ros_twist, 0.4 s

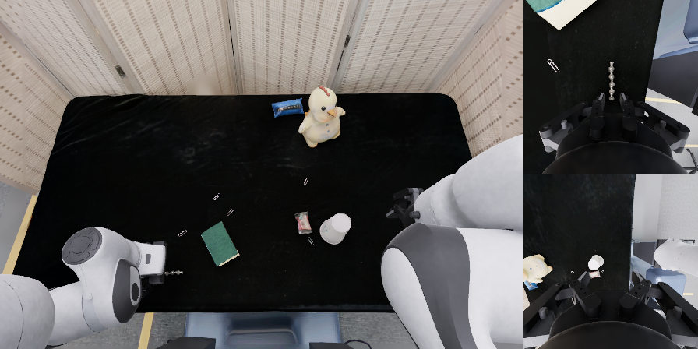R 331 -251 311, 0 0 -100, -100 -1 0, 85. L 274 302 23, -7 -4 -100, -99 -9 7, 32. Camera 225 -7 843, 40 2 -92, 3 -100 -1

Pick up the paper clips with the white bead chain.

right_twist: {linear: {x: 0.000, y: 0.000, z: 0.000}, angular: {x: 0.00, y: 0.00, z: 0.00}}
right_gripper: {position: 0.085}
left_twist: {linear: {x: -0.001, y: -0.001, z: 0.001}, angular: {x: 0.00, y: 0.00, z: 0.00}}
left_gripper: {position: 0.032}
